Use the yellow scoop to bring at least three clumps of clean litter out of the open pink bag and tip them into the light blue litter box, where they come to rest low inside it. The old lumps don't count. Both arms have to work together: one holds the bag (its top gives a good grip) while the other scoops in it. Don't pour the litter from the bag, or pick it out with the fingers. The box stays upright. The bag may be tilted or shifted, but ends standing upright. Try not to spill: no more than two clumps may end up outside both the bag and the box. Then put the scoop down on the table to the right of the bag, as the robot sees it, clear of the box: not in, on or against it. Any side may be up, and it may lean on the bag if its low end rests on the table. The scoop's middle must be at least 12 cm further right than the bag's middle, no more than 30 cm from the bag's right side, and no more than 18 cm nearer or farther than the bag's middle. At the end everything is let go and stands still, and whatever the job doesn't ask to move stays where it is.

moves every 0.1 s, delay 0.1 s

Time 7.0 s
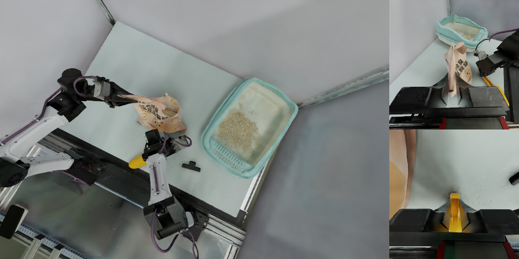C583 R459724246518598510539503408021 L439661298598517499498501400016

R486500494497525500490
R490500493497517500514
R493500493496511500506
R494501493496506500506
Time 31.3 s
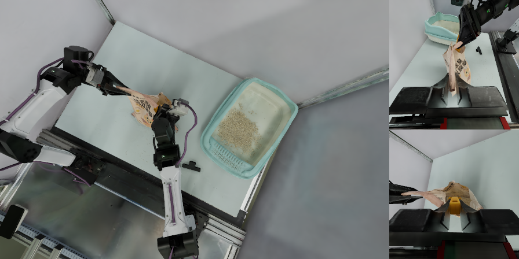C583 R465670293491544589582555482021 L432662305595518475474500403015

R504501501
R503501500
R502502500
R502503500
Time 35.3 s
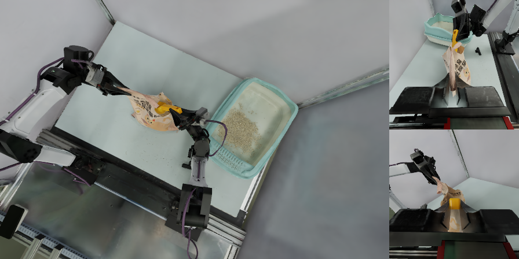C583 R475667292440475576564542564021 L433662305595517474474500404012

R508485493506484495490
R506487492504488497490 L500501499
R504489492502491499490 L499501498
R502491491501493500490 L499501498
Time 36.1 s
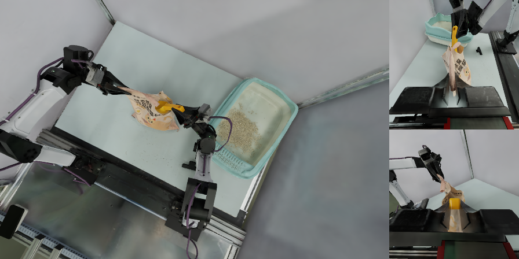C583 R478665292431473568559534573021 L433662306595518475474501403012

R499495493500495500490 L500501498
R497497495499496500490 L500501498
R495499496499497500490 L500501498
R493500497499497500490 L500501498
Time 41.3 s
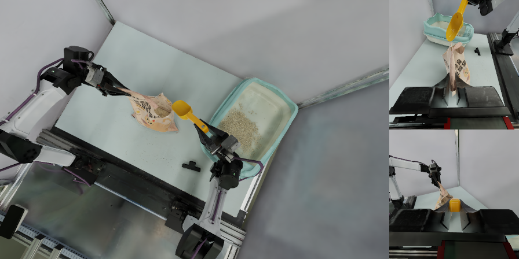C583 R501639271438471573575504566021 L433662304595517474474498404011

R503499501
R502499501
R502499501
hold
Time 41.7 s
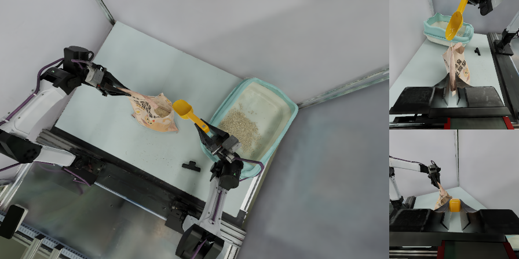C583 R502638272439470573576504565021 L433662304595517474474498404011

hold
hold
hold
hold
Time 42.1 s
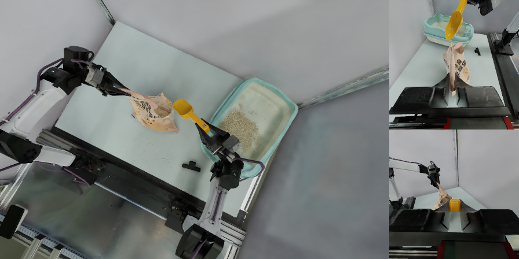C583 R502638272439470574576505565021 L433662304595517474474498404011

hold
hold
hold
hold
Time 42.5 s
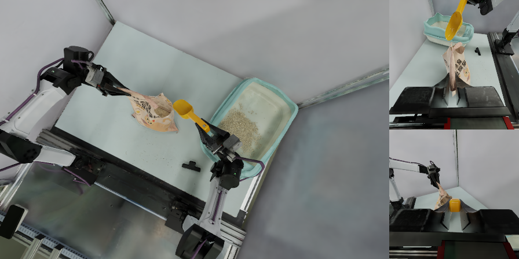C583 R502638272439470574576506565021 L433662305595517474473499404011

L502501508498498501490
L503503514495497502490
L504506526489494503490
L505509536483491505490
L504514544477489506490
L501518549474488507490
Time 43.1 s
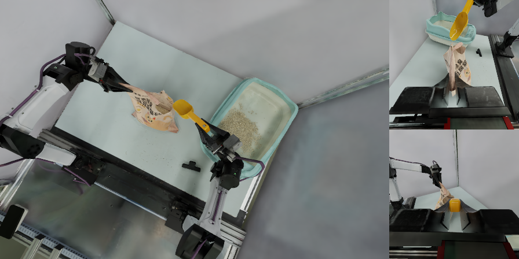C583 R502638272439470574576506565021 L435662312596518476478490403012

L499524551471488507490
L496529550470488507490
L495535548469490507490
L494539546468491507490
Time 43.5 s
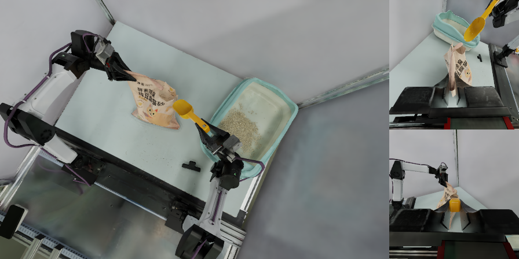C583 R502638272439470574576505565021 L436665324597517480485473405011

L493543542468492508490
L492546537468494508490
L492544527470495507490
L492542521473496507490
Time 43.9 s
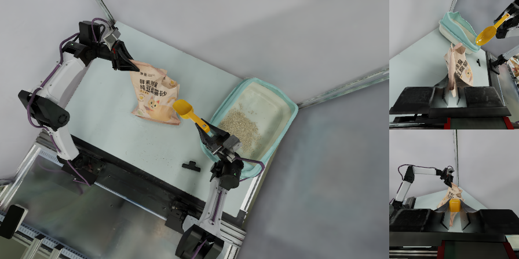C583 R502638272439470574576505565021 L437672338597516481491454412012

L491536510478496506490
L492531503482497506490
L491528499484497505490
L492527498485498505490
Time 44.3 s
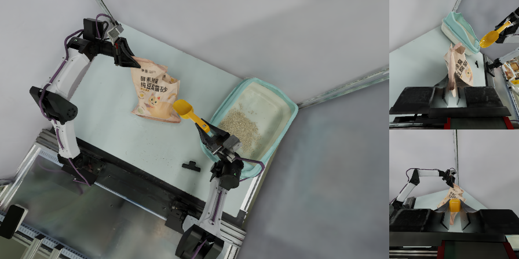C583 R502638272439470574576505565021 L437675342597515482492447416012

L492527498485498505490
L492527498485498505490
L493526497486498505490
L495524495487499505490
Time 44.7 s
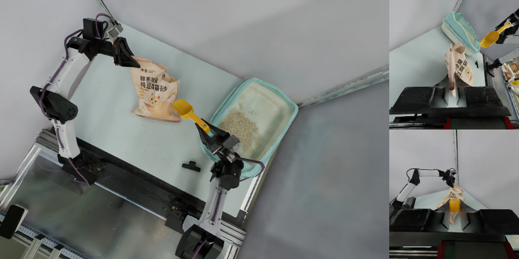C583 R502638272439470574576505565021 L436676343597516483494445416012

L499520493489500504490
L503516491491501503490
L505512490494502502490
L508510489495502502490
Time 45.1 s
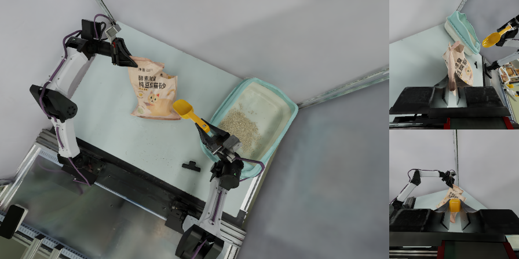C583 R502638272439470574576505565021 L432679345597516485497440420012

L508510489495502502490
L508509489495502502490
L508509489495502502490
L508509489495502502490
L508509489495502502490
L508509489495502502490
L508509489495502502490
L508509489495502502490
R498499499 L507504485498502501490
R496497498500501499490 L506499480501503501490
R493494497499502498490 L504489471507503500490
R490492496498502498490 L504476466515504499490
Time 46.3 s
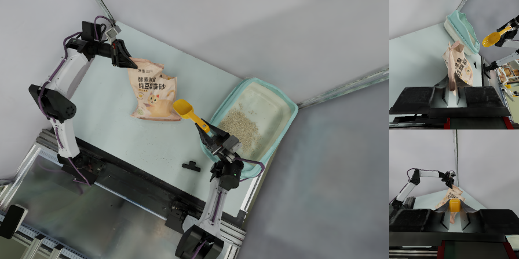C583 R502637271439470574576504564021 L432680344597516484498438422012

R488492496496503499490 L505466460522505498490
R488497498494503500490 L507458458528507496490
R487501501492504501490 L509458455531508495490
R487503502491504501490 L508461452531509494490
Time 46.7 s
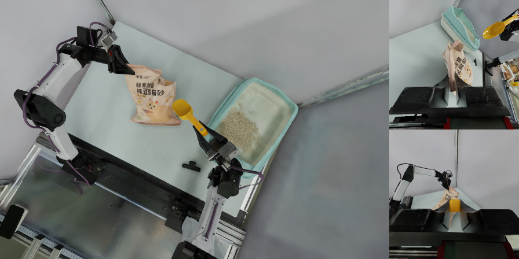C583 R499631268440472575578498562021 L430675333597519484496447415012

R487504502490505501490 L507465451531511493490
R488503502491505501490 L506469451531512492490
R488502502491505500490 L504475454529513491490
R489501503491504500490 L502478455528513491490
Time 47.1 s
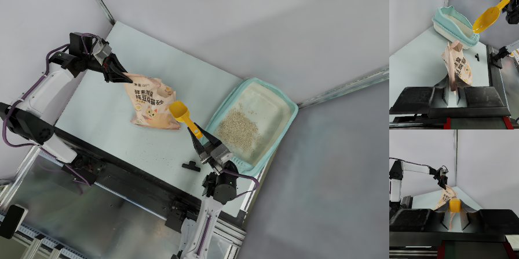C583 R495628266442476578580498560021 L432667320596519480487469406012

R489499503492504499490 L500483461525512491490
R488496502493504499490 L498486466523511492490
R488497502494504499490 L498489475519509493490
R488499503495503499490 L499492483515508495490
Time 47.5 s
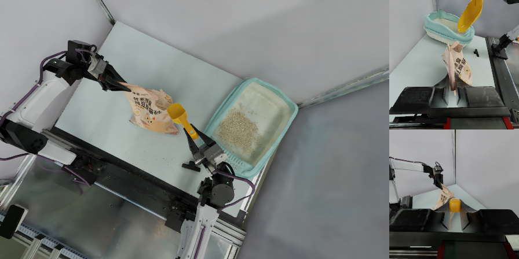C583 R492626265444481581582500557021 L432663309595518473475488404012

R490506506496502499490 L499493490512505496490
R492512509496502500490 L500494495510503498490
R493516510497501500490 L501495499508501499490
R493518510 L501495501508500499490
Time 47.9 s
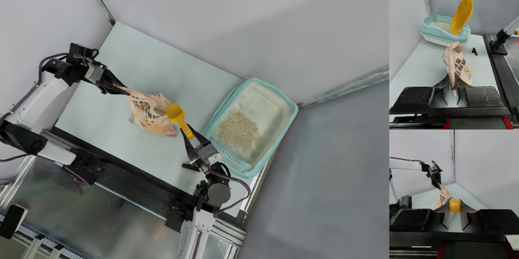C583 R490626266446483582584499555021 L431663305594516469469494405012

R494520510 L501495502507500499490
R494522510497499501490 L501496502507500500490
R495518509 L501496502507500500490
R495514507 L501495502506499499490
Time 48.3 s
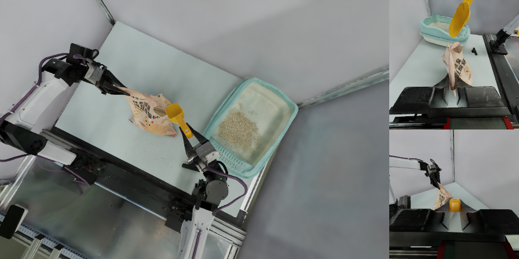C583 R489629267447484583584500554021 L431663305594515468469495405012

R495510506 L501495503506499499490
R495509505 L501496503505499499490
R495510505 L501496503505499499490
R494510505 L501496503504500499490
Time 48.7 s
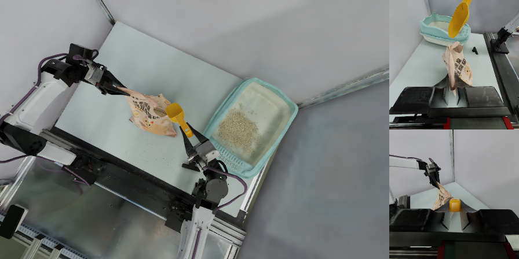C583 R489629267447484583584500554021 L432662305594517469469497405012

R495510504 L501496503503500498490
R497506503 L501496503
R500502501 L501496502
L501497502
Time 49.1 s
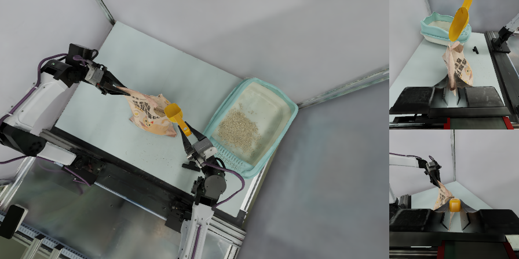C583 R488632269446485583584501555021 L432662305594518469469498405012

L501497501
L500497501
L500497501
L500497501
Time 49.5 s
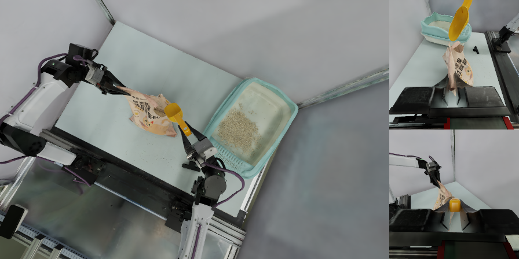C583 R488632269446485583584501555021 L432662305594518470469498405012

L500497501
L500497501
L500497501
L500497501
L500498501
L500497501
R500500498 L500498498
R499500496 L499498496
R499499492499498500490 L497499492
R498499489 L496499488
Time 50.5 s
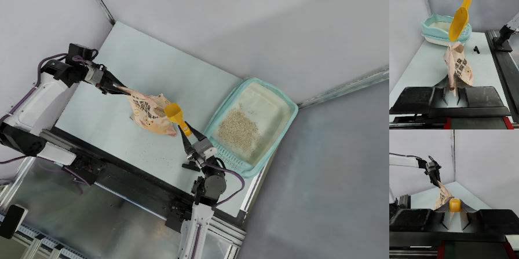C583 R488632269446485583584501555021 L432662305594517469469501405012

R497496486499497500490 L495500484
R495496483499496500490 L494500482497500501490
R496497484499495500490 L495500482495499502490
R497500485498496500490 L495500483494499502490
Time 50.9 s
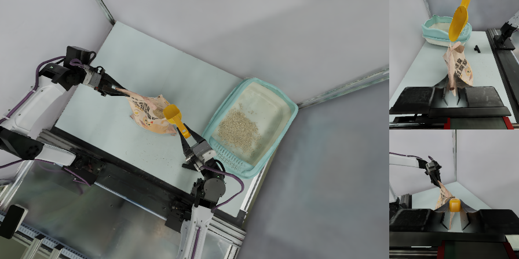C583 R487631266444484581583500556021 L431662303594517470469506405012

R499502489497497501490 L496501485493499503490
R499501492497497501490 L497501488491499503490
R499500493498498501490 L497501489491500503490
R500501494497498501490 L497501489491500503490
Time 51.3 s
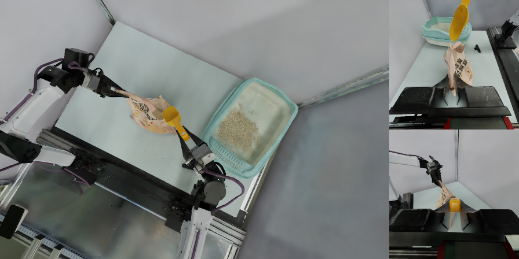C583 R486631264443485580581499558021 L431662302594517471469508405012

R500501495497498501490 L498501488491500503490
R500501495497499501490 L498500488491500503490
R500499495 L498500489491500503490
R499498496 L497501489491500503490
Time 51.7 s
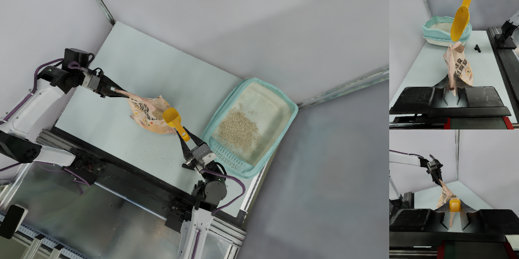C583 R486631264442486580581500559021 L431662302594517471469508405012

R499498498 L497501490492500503490
L497500490492500502490
L498501491492500502490
L498500492493500501490
